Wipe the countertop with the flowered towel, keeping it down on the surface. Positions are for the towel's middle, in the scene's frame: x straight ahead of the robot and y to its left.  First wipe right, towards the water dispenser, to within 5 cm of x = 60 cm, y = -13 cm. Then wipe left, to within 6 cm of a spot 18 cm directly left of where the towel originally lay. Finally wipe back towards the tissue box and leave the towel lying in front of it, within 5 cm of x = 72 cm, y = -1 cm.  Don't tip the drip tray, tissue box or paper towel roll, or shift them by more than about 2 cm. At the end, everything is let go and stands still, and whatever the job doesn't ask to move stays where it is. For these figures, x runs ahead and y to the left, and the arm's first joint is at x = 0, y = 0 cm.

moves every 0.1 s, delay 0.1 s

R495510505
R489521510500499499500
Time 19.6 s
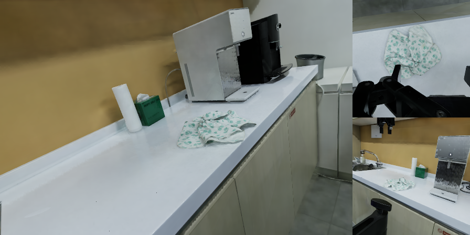C518 R539482375485599504420490440083e624420279

R479541520500497497500
R470557527499496496500
R465569532499495495500
R463574534499494495500
R464575534499494495500
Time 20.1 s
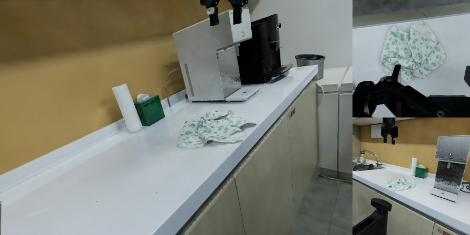C518 R533496380488599503421492439083e617418286

R466573534500494495500
R467572533500494495500
R467571532500494495500
R469572531500494495500
R471574530500494495500
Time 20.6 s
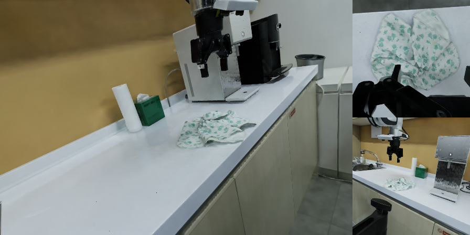C518 R523525390494600501424496435083e600419304

R475569527500494496500
R479563523500494496500
R483548519501495497500
R487535515501496498500
R490518512502497499500
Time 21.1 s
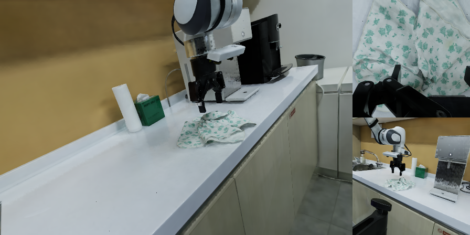C518 R516553396499600499427498432083e584427319

R492505510502497499500
R494498508502497500500
R495495507
R496496506
R496497505
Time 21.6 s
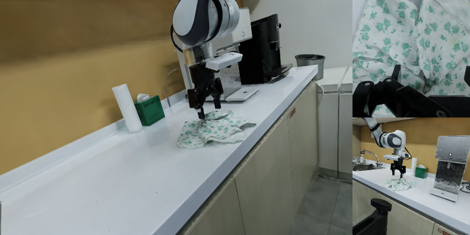C518 R514557398500600499428499431083e581429322

R497498504
R498499503
hold
hold
hold
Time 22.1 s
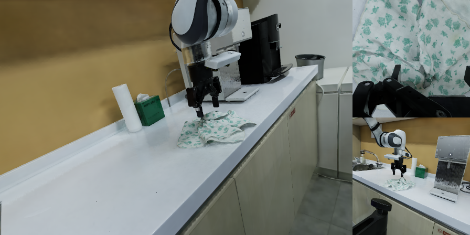C518 R513556399499600500429500429083e581430322

hold
hold
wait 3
R500510501
R499523503
R498536504
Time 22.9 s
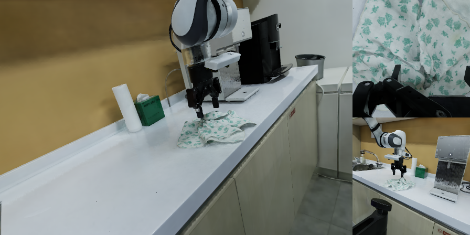C518 R513557399500600500429500429083e580430323

R498546505
R498546504
R498540503
R500531500
R502523497
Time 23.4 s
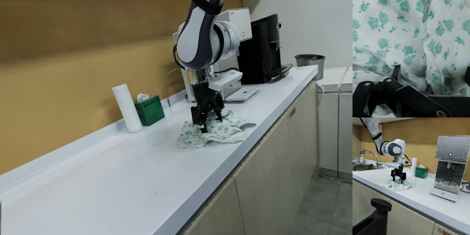C518 R514571400501600500430501429083e575435328

R505525495
R507530492
R514529501
R520528510
R529527522
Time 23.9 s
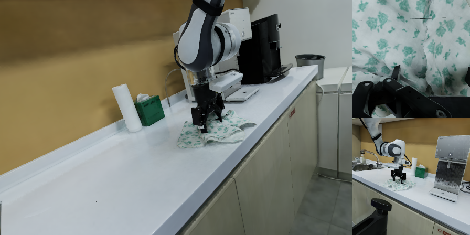C518 R514571400500600501430501429083e575436328

R538526534
R542527538
R544528541497502499500
R543529541497502499500
R540531537497502499500
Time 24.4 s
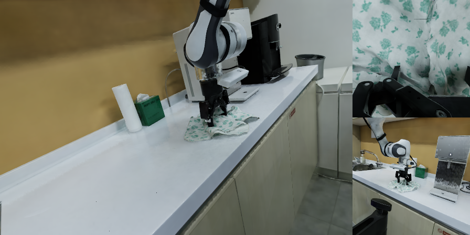C518 R522571411499600503430502428083e577436332

R538532534496502499500
R537531532496502498500
R524532513496502498500
R511531495496502498500
R497530477496502498500
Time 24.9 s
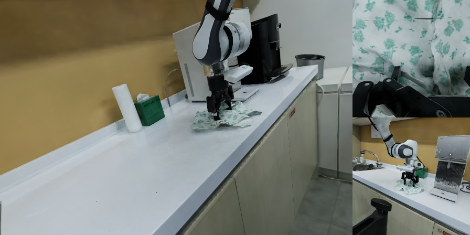C518 R529571422499600504430502429083e579439336

R487529465496502498500
R480529456496502498500
R471529445496502499500
R466529437495502499500
R468528434495502499500
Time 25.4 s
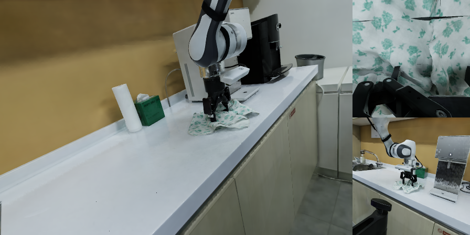C518 R525571420499600504430502428083e577439335

R469528431495503498500
R471527430495503498500
R474527431495503498500
R475527430495503498500
R476526430495503498500
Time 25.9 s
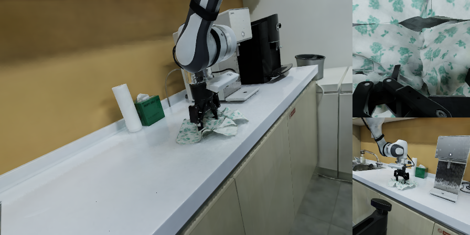C518 R510571406499600504431502428083e573438330

R477526432495503498500
R477525432495503499500
R476524432495503499500
R478523434495503498500
R478523434496503498500
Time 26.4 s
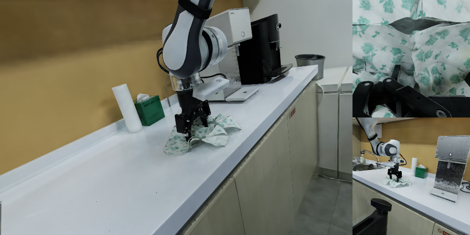C518 R499571392498600504431502428083e570437325

R477523434496503498500
R479524436496503498500
R479524437496503498500
R478524437496503498500
R479525440496503498500
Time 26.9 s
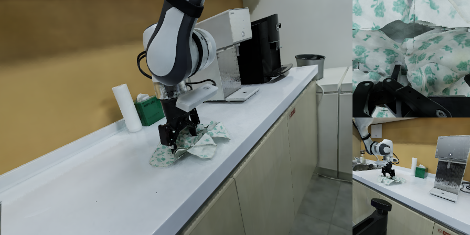C518 R487571377498600504431501428083e566437320

R480525443496503498500
R481526447496504498500
R489526470496504498500
R497527492496504498500
R503527514496503497500
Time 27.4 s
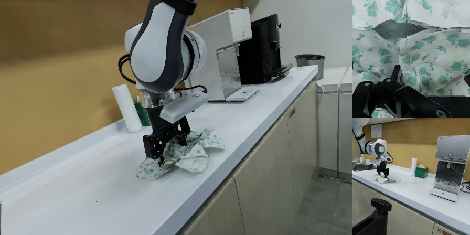C518 R479571365498600503431501428083e564437317

R506526529496503498500
R507526542497503498500
R510527552497502499500
R512528555497502498500
R513527554497501498500
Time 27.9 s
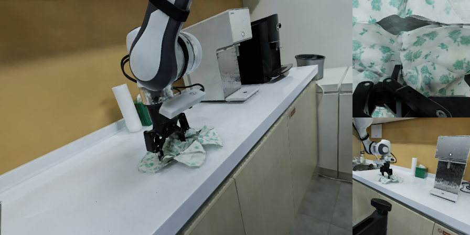C518 R479571375498600503430501429083e563440321

R513527554496501498500
R513527554496501498500
R513528553496501498500
R512529553497501499500
R512529553497501499500
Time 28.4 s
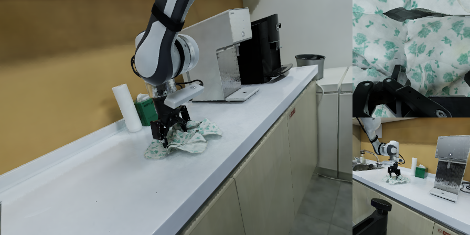C518 R481571392499600503430501429083e562444328

R512529552497501499500
R512530552496501499500
R511530548496501499500
R511530543496501499500
R510531537497501499500
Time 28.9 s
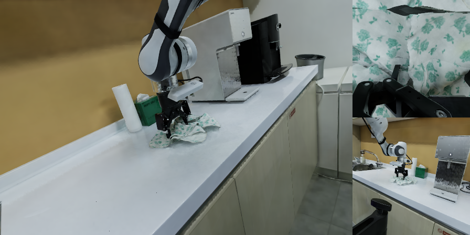C518 R483571410499600503429502429083e561451336

R509530529497501499500
R509531525497501500500
R508530522497501500500
R509530520497501500500
R509530519497500500500
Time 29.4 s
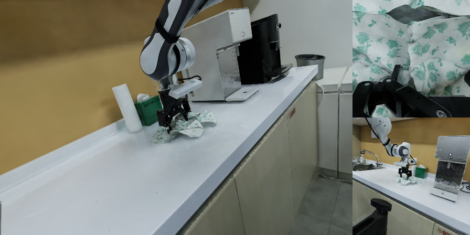C518 R484572418500600503429502429083e560456339

R509529518497500500500
R509529518497501500500
R510529517497501500500
R509529514497501500500
R509529511497501500500
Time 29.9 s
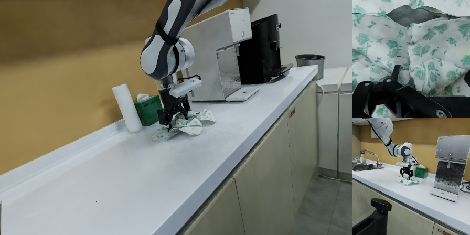C518 R484572423500600503429502429083e560459342

R509529509497501500500
R509529508497501501500
R509528507
R500500500500500500500
hold
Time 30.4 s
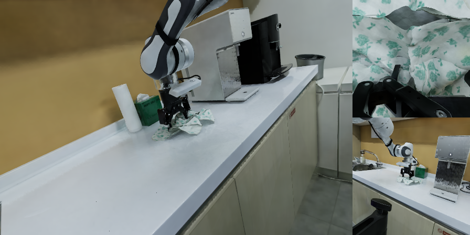C518 R484572423500600502429502429083e560460342

R501500499
hold
hold
hold
hold
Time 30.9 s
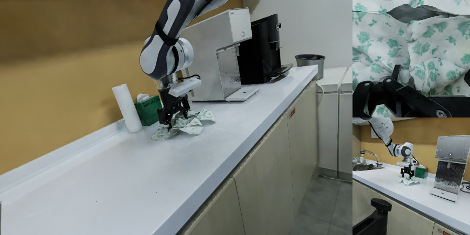C518 R484571424501600503429503429083e559460342

hold
hold
hold
hold
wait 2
R501501498
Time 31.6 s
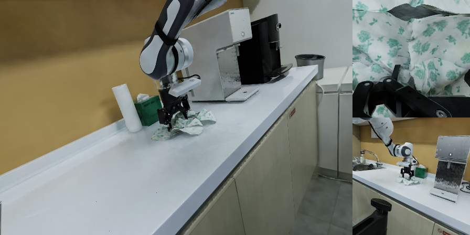C518 R484571424501600503429503429083e559460342

R501501498
R501501498
R501491498
R501482498
R502464497
R503446496
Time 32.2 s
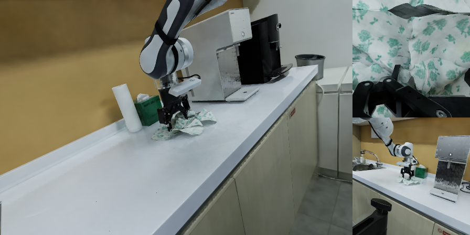C518 R484571424501600503429502429083e560459341

R505432494
R507425491
R510425488
R514428484
R515439483
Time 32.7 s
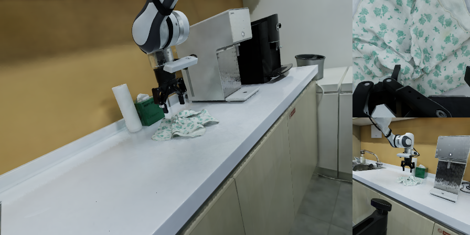C518 R485550423500600502429502430083e564450337

R516448483
R513466487
R510480490
R507489494
R505493496
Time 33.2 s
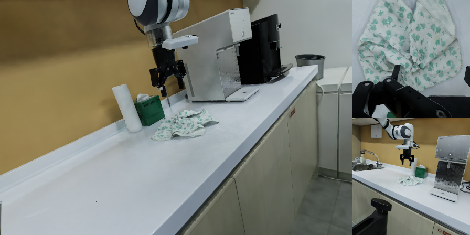C518 R488536419500600502429501430083e568442333

R503493497
R502492498
R502491499
R502493499
R503495500
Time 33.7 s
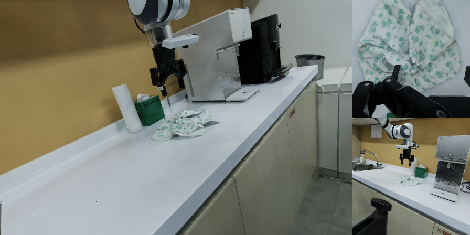C518 R489535418500600502429501429083e569442332

R503499500
R502501501
R501502501
R500502501
hold
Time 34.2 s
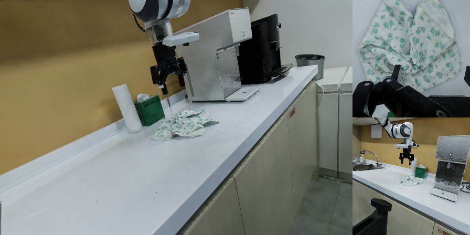C518 R490534418501600502429502429083e569441331

hold
hold
hold
hold
hold
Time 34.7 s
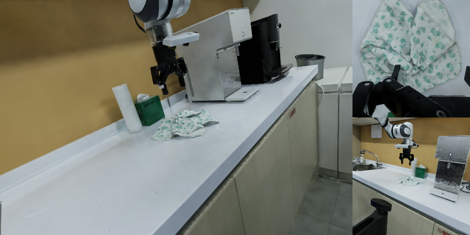C518 R490534418501600502430502429083e569441331

hold
hold
hold
hold
hold
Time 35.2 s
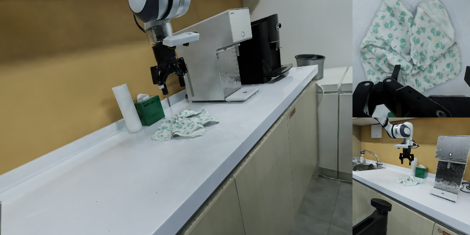C518 R490534418501600502430502429083e569441331

hold
hold
hold
hold
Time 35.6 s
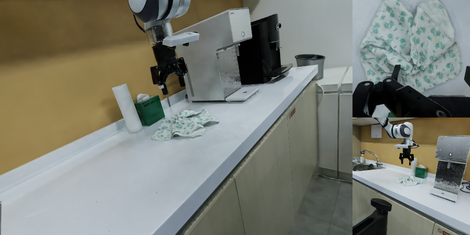C518 R490534418501600502429502429083e569441331

R499500502
R499500502
R499500502
R499500502
R499500502
R499499502
R499499501
done
